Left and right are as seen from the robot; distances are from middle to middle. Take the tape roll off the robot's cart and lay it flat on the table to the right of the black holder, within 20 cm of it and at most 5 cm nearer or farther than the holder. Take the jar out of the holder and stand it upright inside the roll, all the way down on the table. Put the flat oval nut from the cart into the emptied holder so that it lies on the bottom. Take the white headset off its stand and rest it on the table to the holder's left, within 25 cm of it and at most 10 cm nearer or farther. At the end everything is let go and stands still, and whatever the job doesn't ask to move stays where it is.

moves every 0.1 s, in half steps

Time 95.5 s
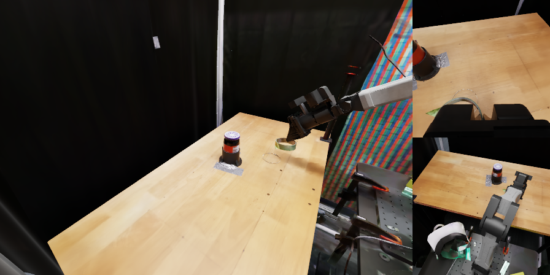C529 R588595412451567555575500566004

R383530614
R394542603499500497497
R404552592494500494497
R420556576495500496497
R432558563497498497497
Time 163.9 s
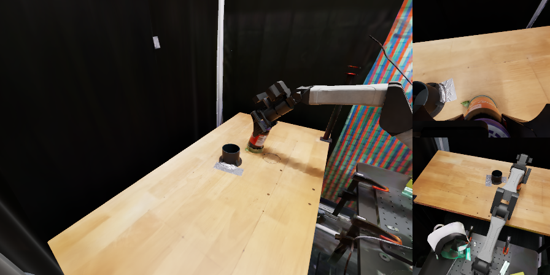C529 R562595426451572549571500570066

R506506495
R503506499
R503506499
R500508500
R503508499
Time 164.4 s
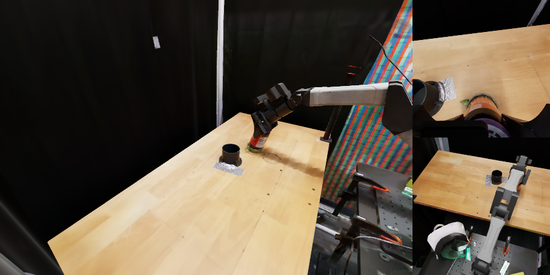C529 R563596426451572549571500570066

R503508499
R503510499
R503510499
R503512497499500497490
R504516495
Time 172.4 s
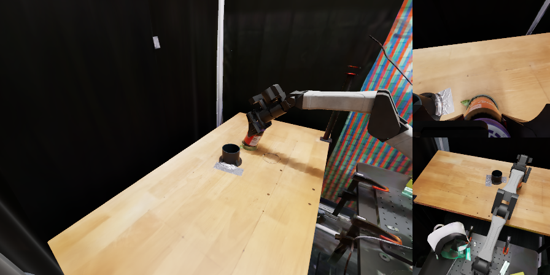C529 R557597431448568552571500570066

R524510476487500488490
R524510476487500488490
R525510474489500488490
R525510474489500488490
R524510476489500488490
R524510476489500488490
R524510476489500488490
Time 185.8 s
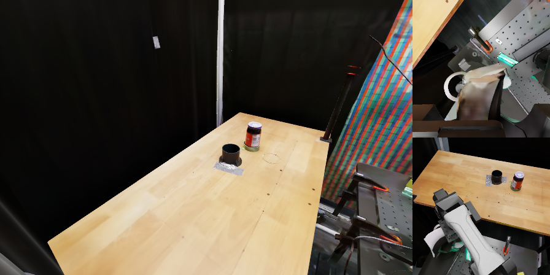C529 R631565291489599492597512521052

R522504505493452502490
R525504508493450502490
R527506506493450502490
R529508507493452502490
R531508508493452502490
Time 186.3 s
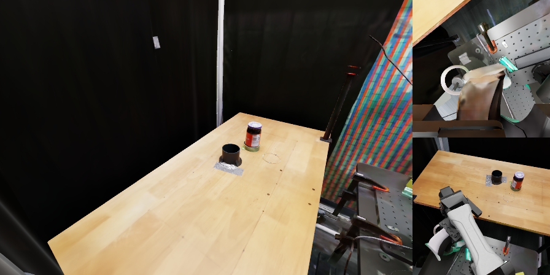C529 R633565293490599487590515541052

R532512512494452500490
R535514515496452499490
R525512535504460501490
R514512555512468502490
R503506572518482503490
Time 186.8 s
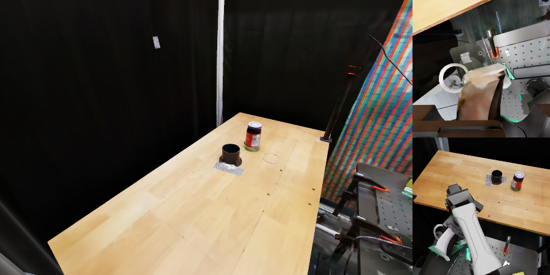C529 R633565299488598485579519559052

R496502580522490503490
R488496584525494506490
R483494587527494506490
R470492589527500508490
R456490593526508512490
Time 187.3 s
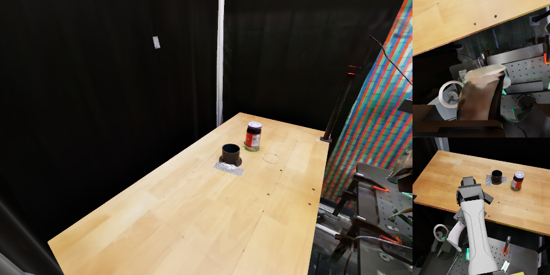C529 R629562313481598495579518558052

R414480595519524521490
R376470595512538529490
R331460598506548542490
R302456597502558553490
R286460595497562564490
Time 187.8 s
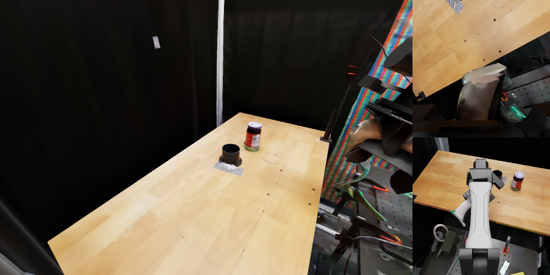C529 R608556328467594505587529540052

R279460590492562573490
R282464589488562578490
R282460589487562582490
R288462589488560584490
R296470589489560582490
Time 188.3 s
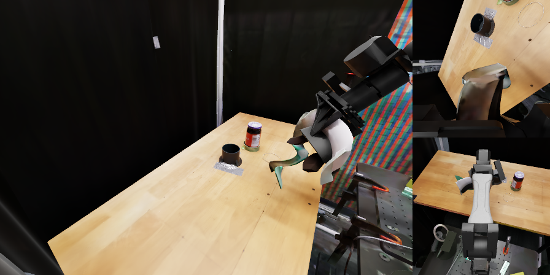C529 R569555344437575518577564501052

R304482590495558578490
R308484593501556576490
R311486588512552575490
R317484583519550575490
R325486584522548572490
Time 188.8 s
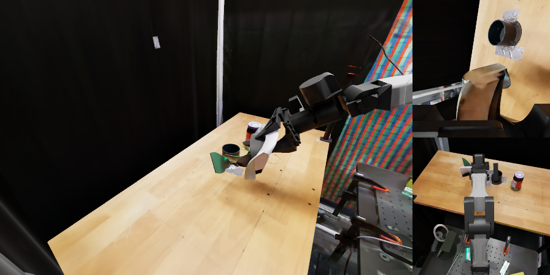C529 R537568356427558536555581482052

R329482585524548570490
R329468585526546571490
R330450583529546574490
R346440571527538573490
R363442562524532570490
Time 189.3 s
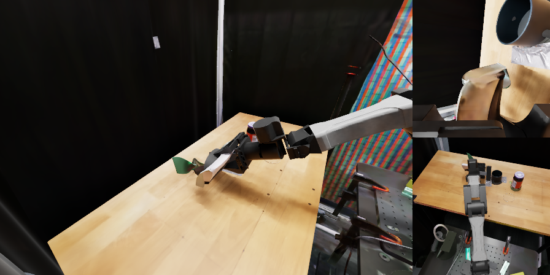C529 R507588366426541554538591483052

R401452549521524561490
R429466541517518552490
R456472534513514544490
R468470530513512540490
R473466532511512537490
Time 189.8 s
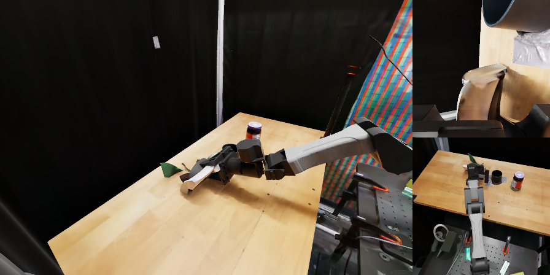C529 R496601370425532558529594485052

R475462534511512537490
R480472531513512531490
R485482527511512526490
R493480523510512522490
R497480522509512518490
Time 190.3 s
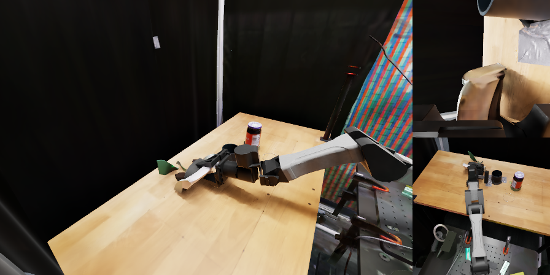C529 R492602371423525558521597487051

R500480521508512515490
R502478521508512515490
R502478520508512515490
R502478520506512514490
R502478520506510514490
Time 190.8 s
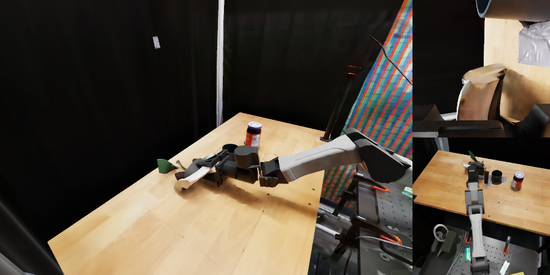C529 R492603372423523560519597488051

R502478515505508512490
R501478511505506510490
R500478508503504509490
R499478504502500507490
R497478501502498507490
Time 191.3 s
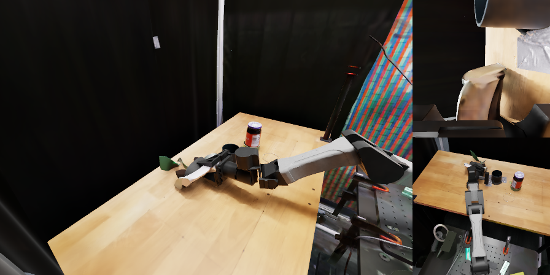C529 R493603374425520563517598489051

R496478499502498507490
R496480499502498507490
R498482499
R498486499
R499490497
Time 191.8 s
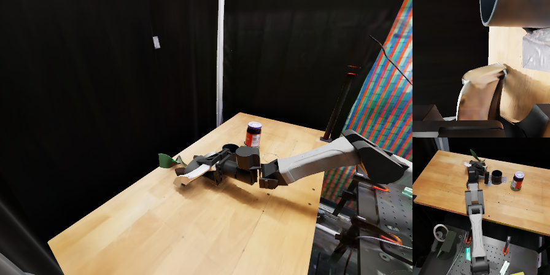C529 R492601374425517563514598490051

R499494497
R499496497
R499496497
R500496500
hold
R500496500
hold
R499496497
R499496497
R499496497
R499496497498498499523
R499496497498498499523
R506512494493500489523
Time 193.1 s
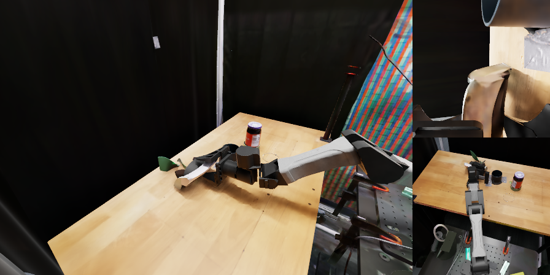C529 R492600374424517563513599490073

R511530491485500481500
R516540488481500473500
R521542486477500468500
R526540483475500465500
R529534480475500465500
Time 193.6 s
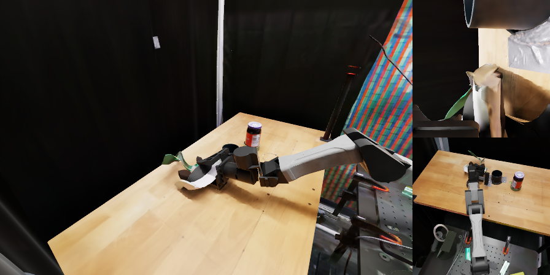C529 R494605373427529561523596483075

R532528477475500465500
R536530473473502464500
R538528472472502462500
R539528470472502462500
R541526469473500460500
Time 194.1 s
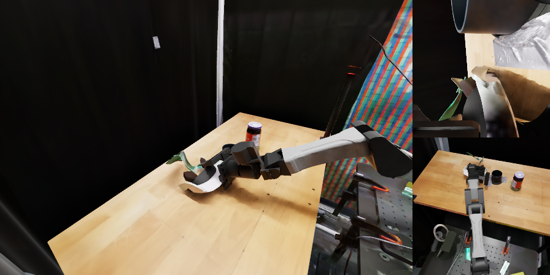C529 R498607371432545558534589471074

R544526468473500460500
R542520467474500463500
R539512468475500467500
R541498463481500475500
R547490456484500478500
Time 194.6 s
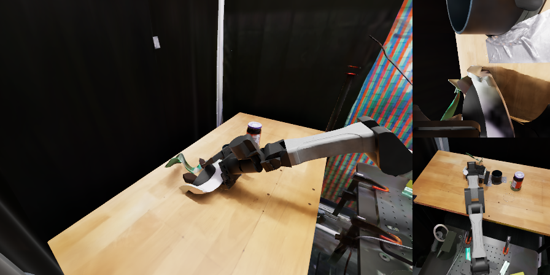C529 R500605369437556554542583463074

R560498450486500479500
R564504442488500479500
R572516437488500477500
R575526435489500476500
R581528435488500471500
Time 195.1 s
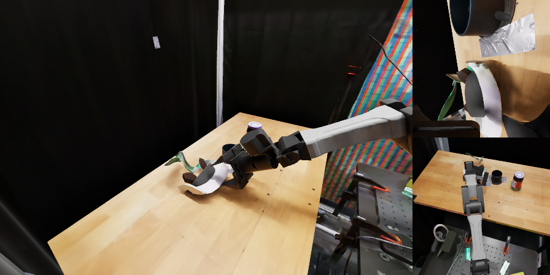C529 R510600361439561550545579459074

R587522435486500471500
R599504430485502466500
R618512424483502459500
R618532426485500453500
R618556430485498447500
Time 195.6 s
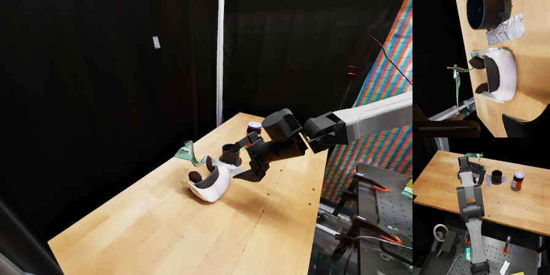C529 R518580350435559547541580456074

R601578446489498448500
R591594457491498449500
R579608468493500450500
R573616475493500450500
R568616477495500450500
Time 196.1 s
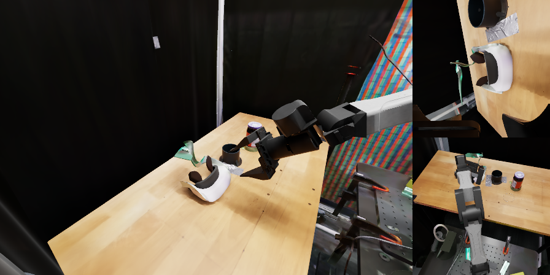C529 R521576346435561546542579455074

R567614479495500450500
R567614479494500452500
R567612481494500452500
R564606484495500455500
R555586490497500461500
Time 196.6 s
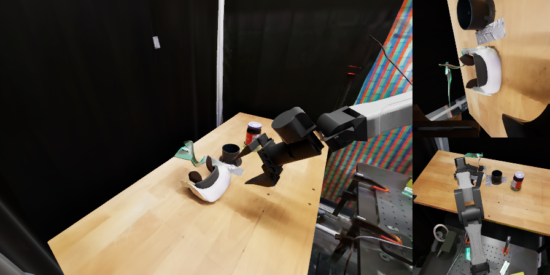C529 R525582344440567544549574454074

R544566495497500468500
R536554499500502475500
R527542500500502479500
R521534500499500483500
R515526500500500487500
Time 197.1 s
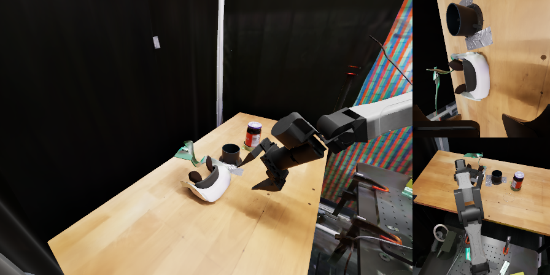C529 R529587344447573544556569453074

R506520500498500493500
R500512500
R497508501
R496506501
R496502501
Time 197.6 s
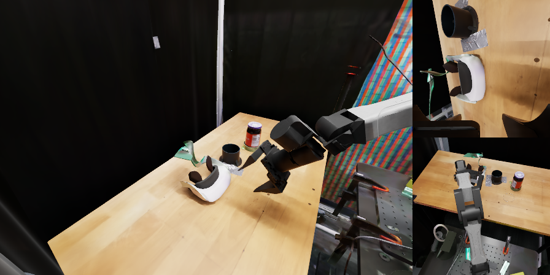C529 R530590344450574544558567453074

R496498501
R496494501
R496494501
R496494501
R496494501
R496494501
R496494501
R511494493505482497460
R526494485511466491460
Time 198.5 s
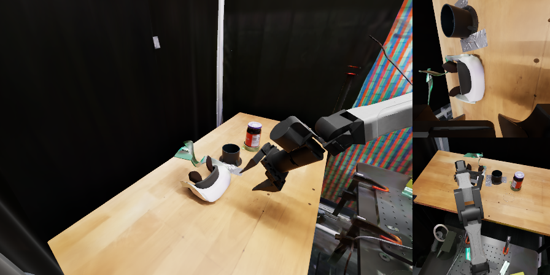C529 R531591343450575543560566455049

R565496479519444481461
R600486481522430476483
R633462489525416472500
R647446493529408474500
R657450493530402472500
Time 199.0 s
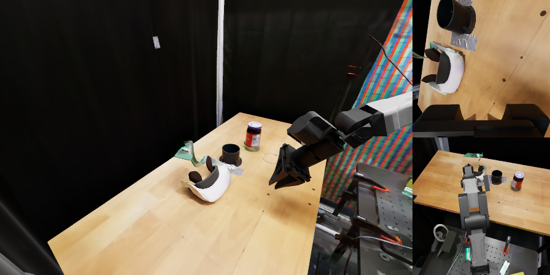C529 R553593342451581532584554491021

R672468487528400463500
R679484485528400458500
R685494484527402454500
R689496484525402453500
R689494486523404455500
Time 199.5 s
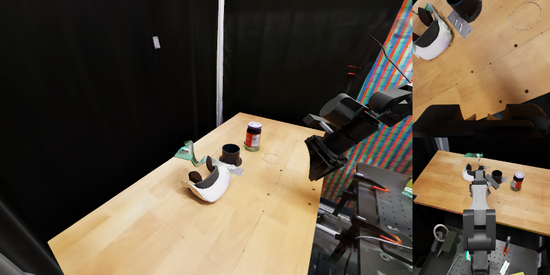C529 R583589343457588520584531544021

R691498478518408455500
R694504468514410454500
R689520450509418452500
R682532440502428453500
R659542434497442457500
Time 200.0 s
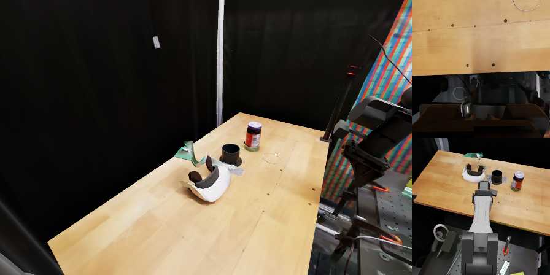C529 R615592337475596510560507579021

R637544432494452460500
R606538437493460469500
R586534445493468475500
R564524461495476484500
R549516471497482489500
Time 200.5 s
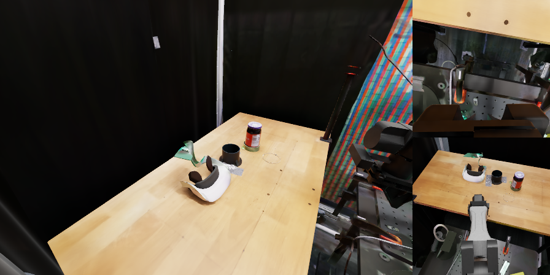C529 R631599328492600502545502589021

R531506482499488496500
R523500488501490498500
R519498493500492500500
R518498495501494498500
R518498495501494498500
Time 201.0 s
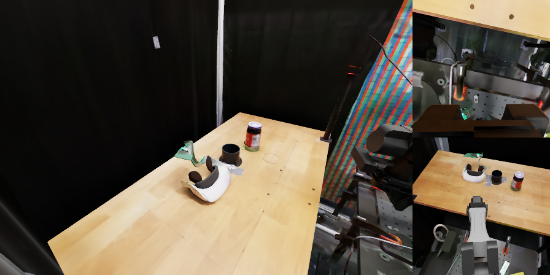C529 R633600326493600502542501591021

R518498495501494498500
R516498495
R511500497
R506500500
R502502501
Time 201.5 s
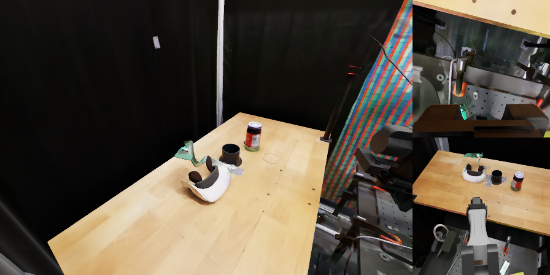C529 R635600325494600501540501592021

hold
hold
R480516498502504507500
R461532496502506513500
R453554490503504516500
R445570487503506516500
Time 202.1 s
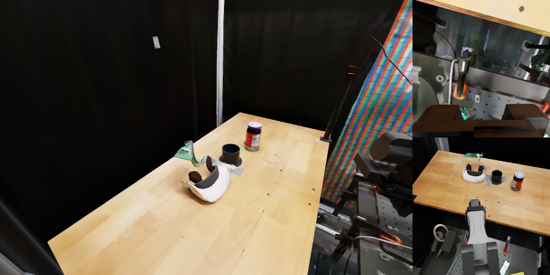C529 R635605323493600501538501593021

R457572489501506511500
R468564496501506509500
R474546502502506507500
R479534502502504507500
R480524502500506506500
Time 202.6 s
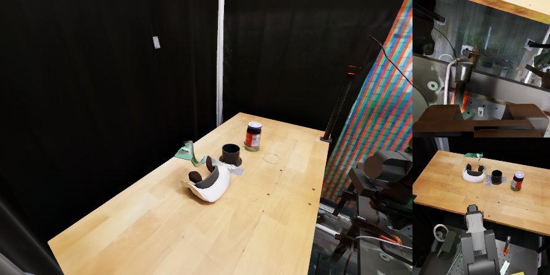C529 R635614321495600501537501593021

R482520503501506504500
R484516503501506504500
R485514502501506503500
R485512502501506504500
R484510503501506504500
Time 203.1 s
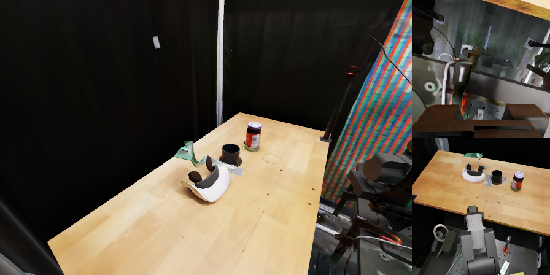C529 R636616321496600500537501593021

R482508503501506504500
R482508503501506504500
R482508503501506504500
R484506503501506504500
R487502502
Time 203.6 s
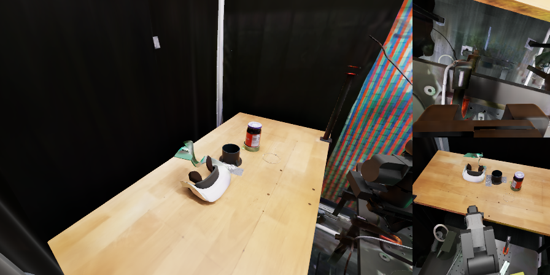C529 R634617321495600501538501592021

R491500501
R491500501
R493500502
R493500502
R493500502
R494500500
R493500502
R493500502
R493500502
R493500502
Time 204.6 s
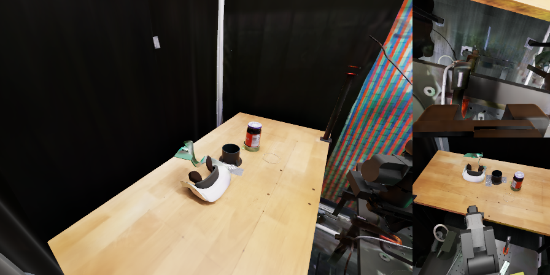C529 R634617321495600501540501592021

R493500502501498503479
R493500502501498503479
R492500500499498502492
R494500500499498502493
R494500500499498502493
R494500500
R494500500
R494500500
R494500500
R494500500
R494500500
R494500500
R494500500
R494500500
R494500500
R494500500
R494500500
R494500500
R494500500
R513484498499498496493
R531466495496496486493
R532432504496492486493
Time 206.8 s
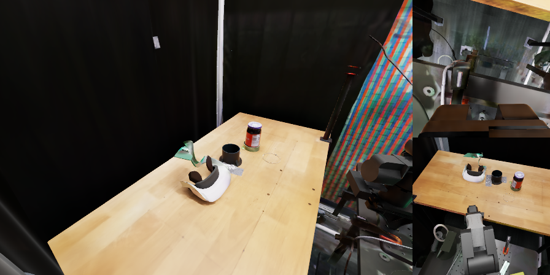C529 R635616322497600501540500592008

R533402515496490486493
R510388535495490494493
R495390549497490497493
R461408563498490499493
R432424571499492502493
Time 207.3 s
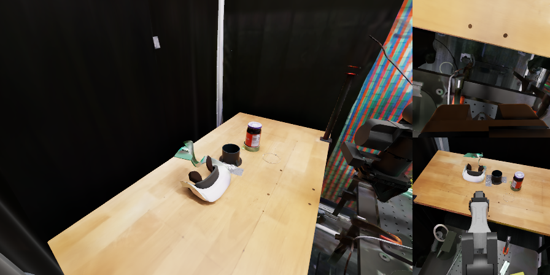C529 R625598333490599504541500591008

R398446584505494512493
R377456593511498524493
R365462598516498534493
R353466603522500543493
R350466604523500547493
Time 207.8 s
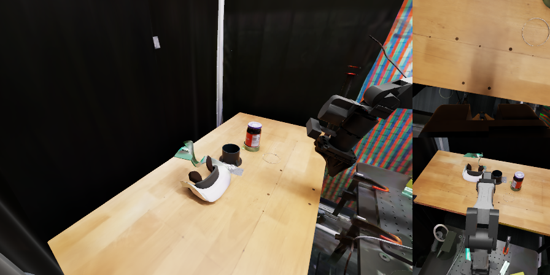C529 R598592353472595514544500590008

R351464607525502548493
R351462608525502548493
R351460608527502548493
R351460607527502546493
R354460605526502546493
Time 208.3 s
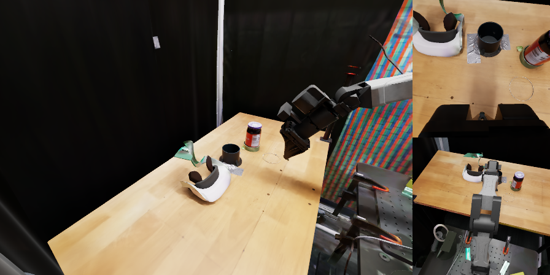C529 R569590373447580529548500588008

R356460606526504544493
R362460608524504543493
R370466600522504538493
R380472595520506536493
R400494580515504526493
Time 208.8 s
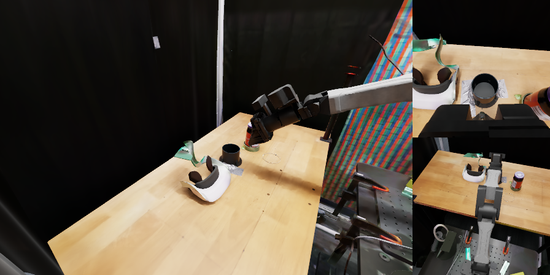C529 R541587393430559541551500586008

R415516566510504516493
R438536550505502506493
R457546537
R470550528497502495493
R473546527
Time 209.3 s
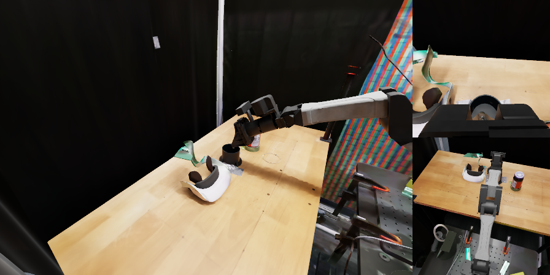C529 R527595401427552543551500586008

R478540524497502495493
R488546519496500492493
R498548514495500490493
R503552511493500487493
R506548508493502487493
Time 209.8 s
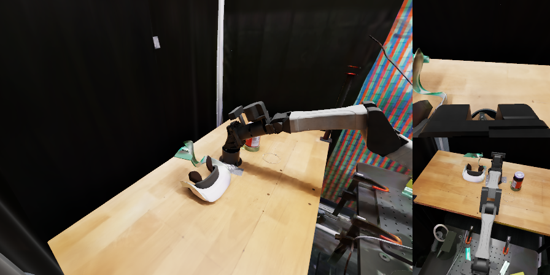C529 R521601406425549545551501586008

R504544508493502487493
R511534504493502487493
R510534503495500490493
R510534503496500492493
R510532503496500492493
R510532503496502492493
R511532504496502492493
R510532503496502492493
R510534503496500492493
R510532503496500492493
R510532503496500492493
R511532504496500492493
R511534504496500492493
R510532503496502492493
R516540503495502488493
R522546503493502483493
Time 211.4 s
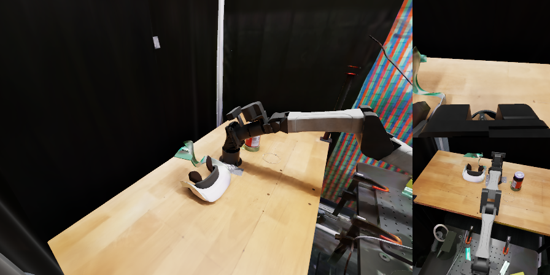C529 R520601406426551544552501586008

R521546507494502486493
R520548508496502486493
R520556508496502486493
R522562509494502486493
R523562507496502486493
R522560509496502486493
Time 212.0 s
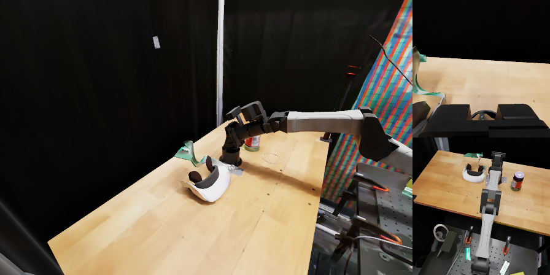C529 R520601406427552544552501586008

R523562507496502486493
R522562509496502486493
R523562507496502486493
R523562507496502486493
R522562509496502486493
R522562509496502486493
R522562509496502486493
R522562509496502486493
R522562509496502486493
R522562509496502486493
R522562509496502486493
R500500500500500500493
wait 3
R510502501499500496493
R521504500498502493493
R521510500497502491493
R523516501495502490493
R525522501493502487493
R525528501493502487493
R524532503494502486493
R524536505494502486493
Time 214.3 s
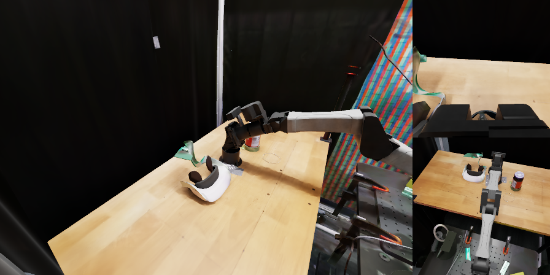C529 R520601406427552544552501586008

R524536505494502486493
R524536505493502487493
R522536503493502487493
R522536503493502487493
R521534500493502487493
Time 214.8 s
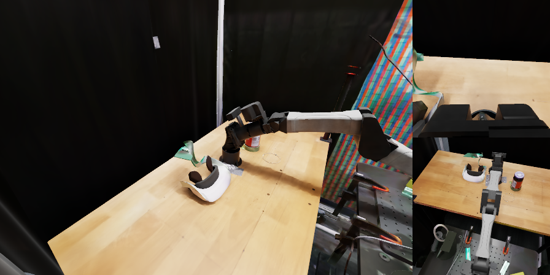C529 R521603407427553544552501585008

R519530500495500488493
R519522500495500488493
R515514498497500491493
R511504499
R504498499
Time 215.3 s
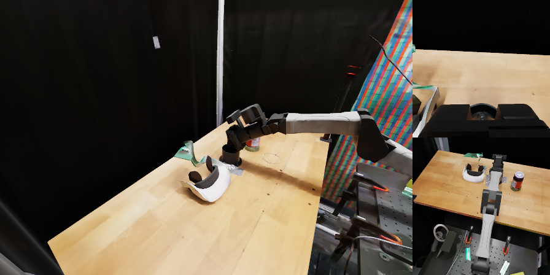C529 R523606407430557543553501585008

R503496499
hold
hold
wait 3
R500498500500500500514
R500496500500500500512
